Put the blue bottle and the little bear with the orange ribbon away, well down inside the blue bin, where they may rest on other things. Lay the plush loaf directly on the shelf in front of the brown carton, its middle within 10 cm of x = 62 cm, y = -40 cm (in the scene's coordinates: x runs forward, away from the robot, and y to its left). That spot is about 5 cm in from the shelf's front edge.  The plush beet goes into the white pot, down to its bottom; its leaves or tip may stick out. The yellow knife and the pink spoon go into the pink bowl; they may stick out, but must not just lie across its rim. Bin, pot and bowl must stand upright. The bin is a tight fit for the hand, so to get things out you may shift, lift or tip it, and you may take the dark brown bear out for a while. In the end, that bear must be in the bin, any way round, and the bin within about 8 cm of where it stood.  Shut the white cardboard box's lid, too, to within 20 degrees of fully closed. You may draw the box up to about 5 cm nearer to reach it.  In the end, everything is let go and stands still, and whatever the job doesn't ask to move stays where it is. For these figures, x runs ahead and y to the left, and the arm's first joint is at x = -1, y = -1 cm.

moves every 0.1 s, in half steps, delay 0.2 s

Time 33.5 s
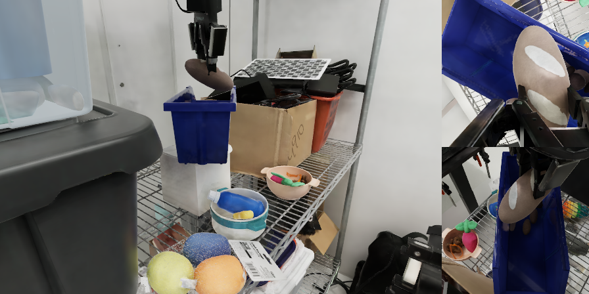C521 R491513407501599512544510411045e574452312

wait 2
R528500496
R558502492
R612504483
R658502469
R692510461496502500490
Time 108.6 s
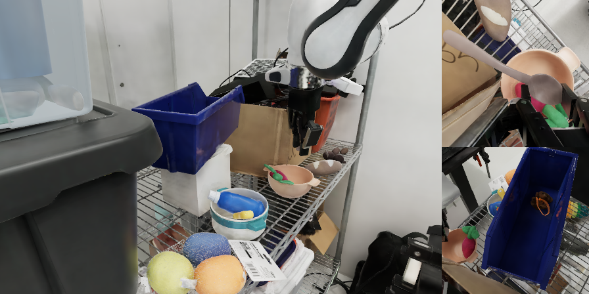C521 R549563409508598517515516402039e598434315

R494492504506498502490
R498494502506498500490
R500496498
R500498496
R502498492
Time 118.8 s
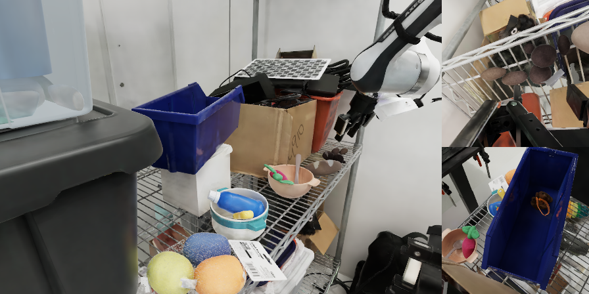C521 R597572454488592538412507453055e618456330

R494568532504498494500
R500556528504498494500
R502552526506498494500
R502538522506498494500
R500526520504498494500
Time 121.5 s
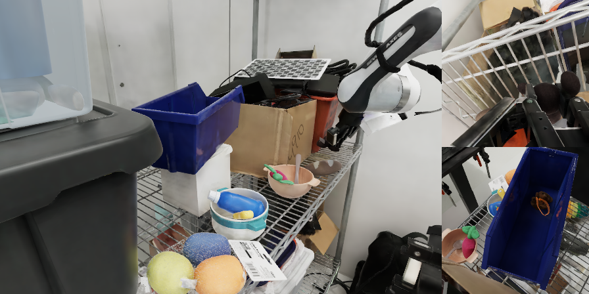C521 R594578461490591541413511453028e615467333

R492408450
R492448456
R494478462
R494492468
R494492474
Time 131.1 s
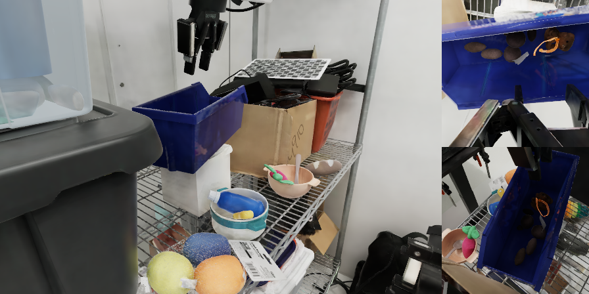C521 R485511394478596519454507412053e585428301

R493468392502482508500
R500480442502488508500
R502490480502494508500
R498496504502498508500
R492498514502498510500
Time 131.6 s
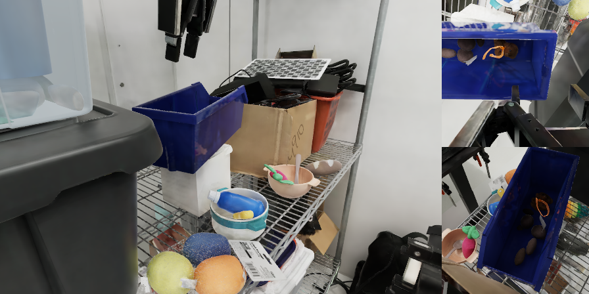C521 R482504369477596515465506406059e590416289

R490498518502498510500
R490496518502500510500
R492496516500500508500
R494498510
R494500506
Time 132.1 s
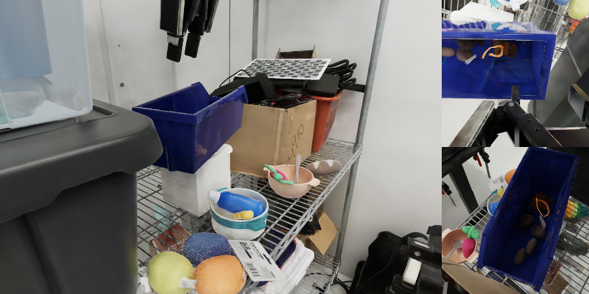C521 R482504369474595515466506406059e591415288

R494502502
R494502500
R494502500
R494502500
R494502500
R494502500
R494500500
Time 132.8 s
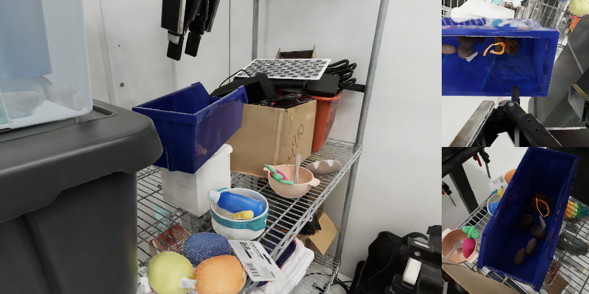C521 R482504370473595515466505406059e592416289

R496498500
R496498500
R496498500
hold
hold
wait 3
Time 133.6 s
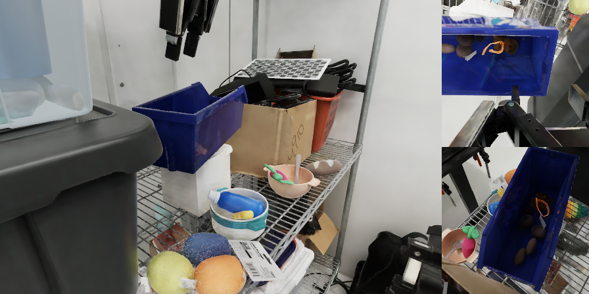C521 R481504370472595515466505406059e591416289

hold
R486524498502502504500
R472550494502504508500
R456582492502506512500
R450606488502508514500
R464604490502508512500
R482592494504506508500
R498572502504506502500
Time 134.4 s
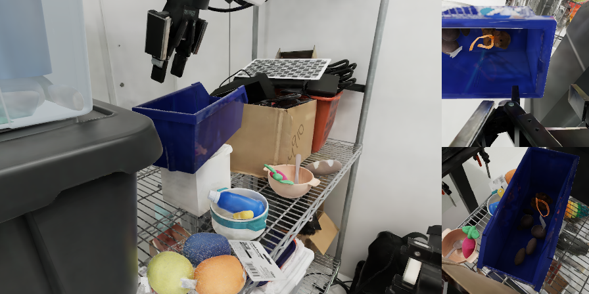C521 R474514369466593515465503407059e588420292

R508556504504504500500
R510548504504504498500
R512546504504504498500
R512534502506504498500
R510520500506502498500
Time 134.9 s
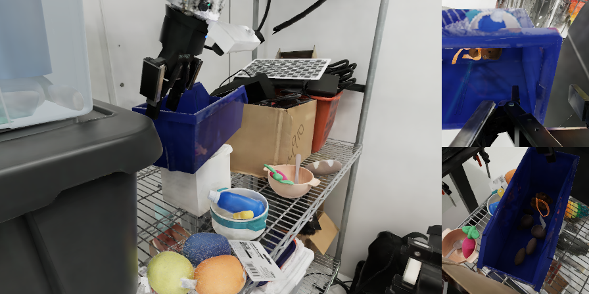C521 R471528368464592515463501407059e584425296

R510508500
R512500500
R512498500504504498460
R512498500504504498460
R512500498504502498460
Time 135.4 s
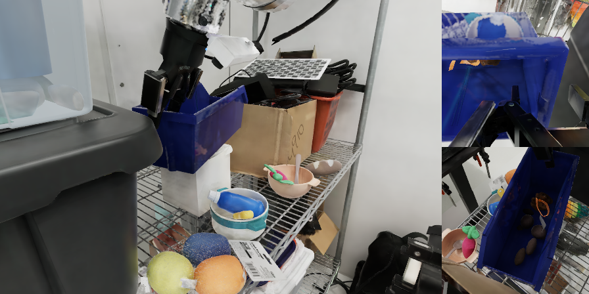C521 R471532368464592516463502407058e583426297

R512498496502502498460
R510496496500500498464
R508494498500500500475
R506494498500500500483
R504498498500500500483
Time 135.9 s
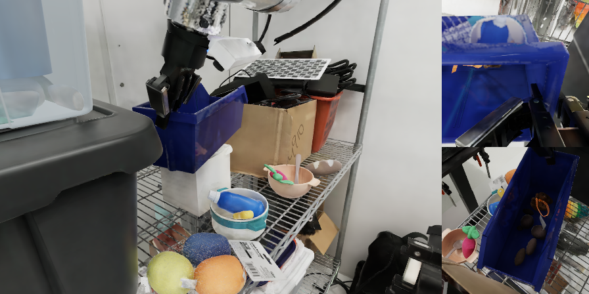C521 R472532369465592518462503407017e583426297

R502498500500500500483
hold
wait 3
R498480504502500498490
R498464506504500496490
R496448506506500492490
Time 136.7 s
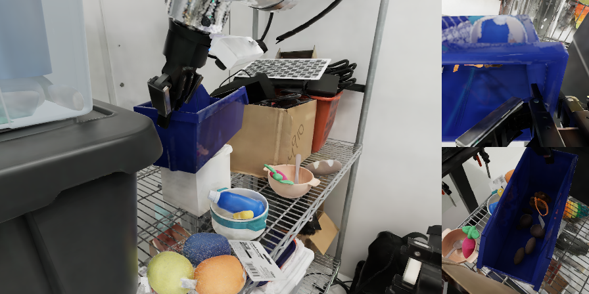C521 R473532368465592518462504407017e583425296

R496438506508500490490
R494448506506500492490
R492462506504498494490
R492478508
R494488510
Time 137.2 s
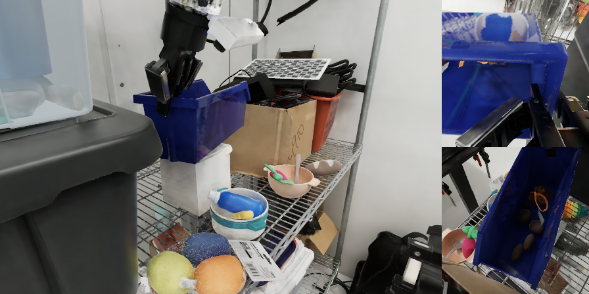C521 R473525368467592520462507408017e584423294

R492492510
R492490510
R490490508
R490494506
R492500504
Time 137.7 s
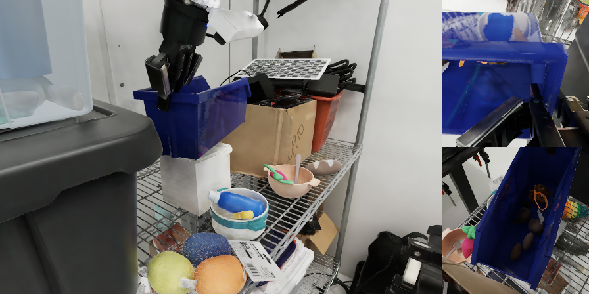C521 R473524369468593521462508408017e584422293

R494504502
R496508502
R498506502
R498504502
hold
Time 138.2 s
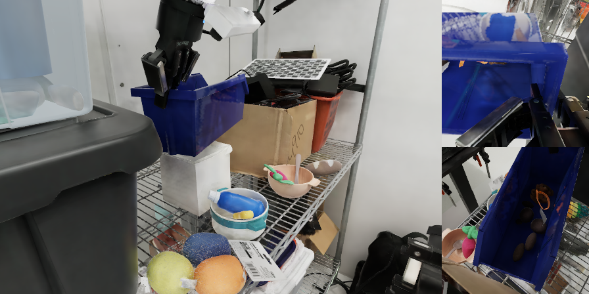C521 R472523369469593521462508408017e584422293

hold
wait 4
R504498496502488500490
R506498492502476500490
R512498486500458502490
R516498482498446502490
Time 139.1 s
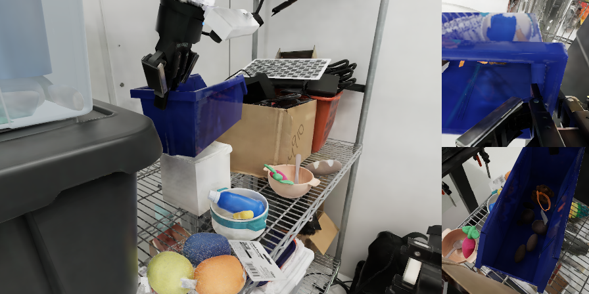C521 R472523369469593521465509407017e584423294

R522500478496438502490
R524502476496436502490
R522500474496434504490
R518500470496432504490
R516498468496432504490
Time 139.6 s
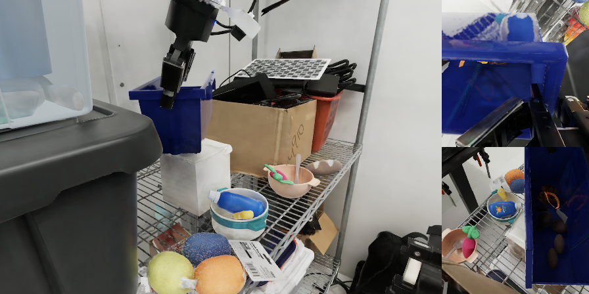C521 R475523368465593510500511401017e589423298

R512496468496432506490
R508494470496432506490
R504490474496432508490
R500490478494434508490
R496490482494436508490
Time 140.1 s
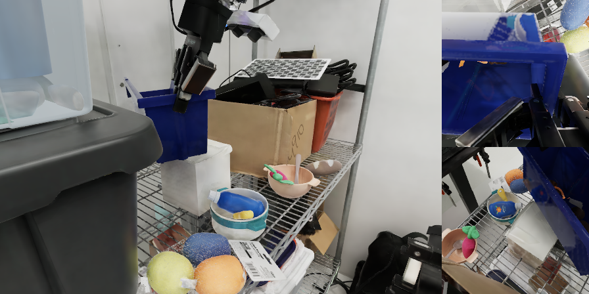C521 R480524364466594495543510410017e594424303

R488494492494446508490
R480500500494456508490
R478498504494472508490
R478496502494484508490
R478520498494492506490
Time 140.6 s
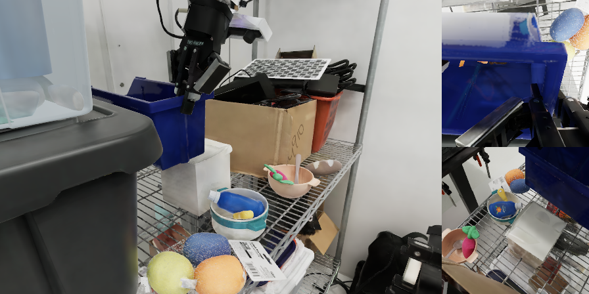C521 R482525362470594482571509431017e595428308

R478544494494496504490
R476570488494498504490
R472586486494498504490
R466596488498500506490
R462596488500500508490
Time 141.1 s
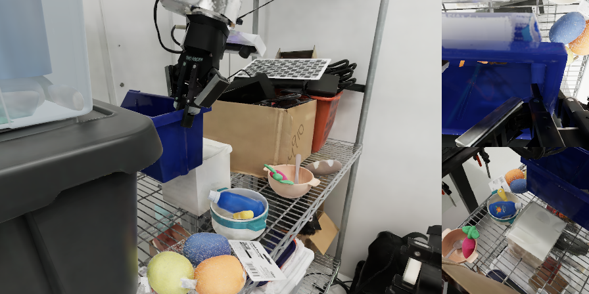C521 R481532362472593478575507434017e593433312

R462596490500502508490
R464594492500502506490
R468584496
R470576500498502504490
R472556504500502506490
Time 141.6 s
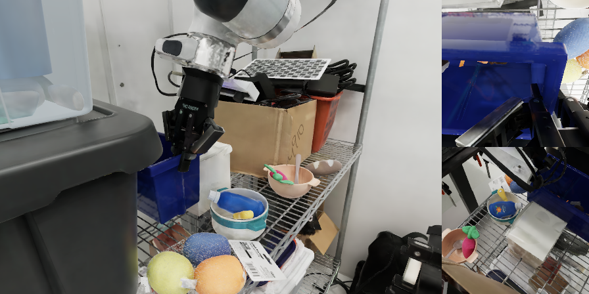C521 R479552359473593476576505435017e589442317

R472540506500502506490
R474528506502504508490
R476524504502502508490
R480514502500502506490
R482510500
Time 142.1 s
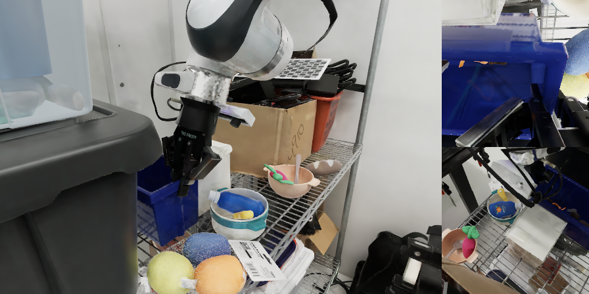C521 R478564359473593476576505435017e586449319

R484506498500502504533
R486504496500502504533
R486504496500502504532
R488506494500502504523
R492508492498502504513
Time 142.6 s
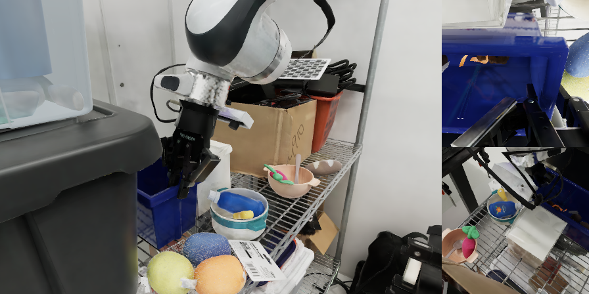C521 R477564360472593476575506435031e586451319

R496508492
R498506494
R500502494
R500498494
R500496496
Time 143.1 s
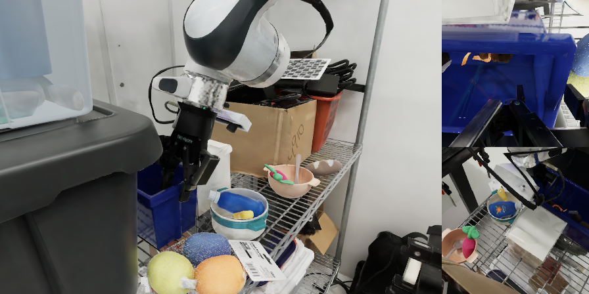C521 R475565360471593477575507434050e585452320

R502496496
R502496496
R502496498
R504498498
R504498498
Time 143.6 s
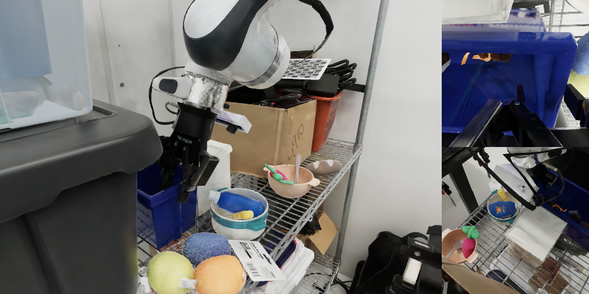C521 R475565360470592476574507434050e585452320

R504498498
R504498498
R504496498
R504496500
R502496500
R502496500
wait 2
R500468498
R500438500
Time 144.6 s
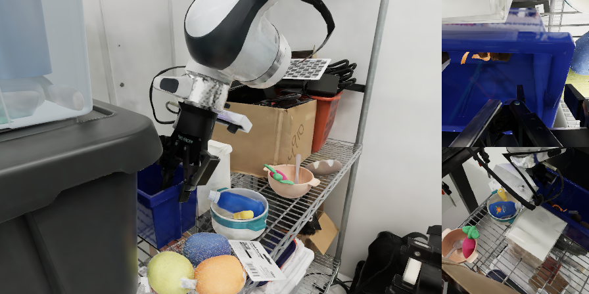C521 R475565359470592476575507434050e586451320

R520426508504516494500
R542424514508534488500
R566444518512552482500
R580464523516564480500
R586480523518568480495
